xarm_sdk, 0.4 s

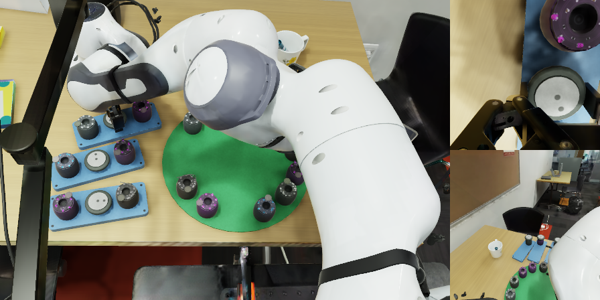R 619 390 25, 0 -1 -100, -92 -39 1, 61. Camera -12 202 877, 53 -10 -84, -5 -100 9
arm.set_servo_cartesian([619.1, 389.6, 24.7, 179.7, -0.2, -67.3])
arm.set_gripper_position(585)

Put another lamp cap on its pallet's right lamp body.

arm.set_servo_cartesian([613.6, 385.1, 75.6, 179.7, 0.1, -67.3])
arm.set_gripper_position(206)
